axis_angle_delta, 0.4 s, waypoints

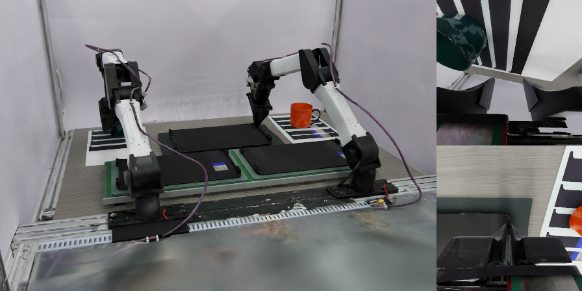R 550 -171 42, 52 3 -85, 1 -100 -3, 10. L 519 408 88, 18 1 -98, -98 -10 -18, 68. Camera -914 343 565, 90 -22 -38, -24 -97 0

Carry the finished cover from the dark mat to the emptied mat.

right position: -0.1 0.0 -1.3; rotation: -0.01 0.99 0.15 0.7; gripper: 0.0
left position: -0.4 -0.1 -2.7; rotation: 0.23 0.73 -0.64 7.6; gripper: 6.8
